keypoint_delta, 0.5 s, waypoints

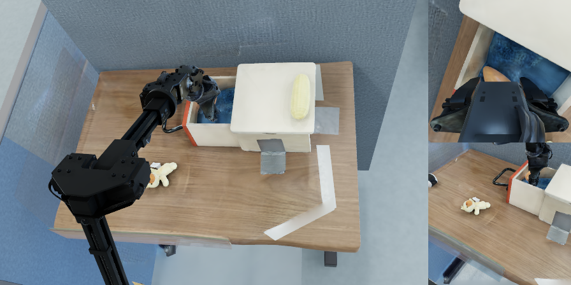R -162 689 453, 10 92 37, 33 32 -89, 51. Camera 767, -19 87 45, 98 21 0

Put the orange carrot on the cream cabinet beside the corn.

R504505502511511470488489532
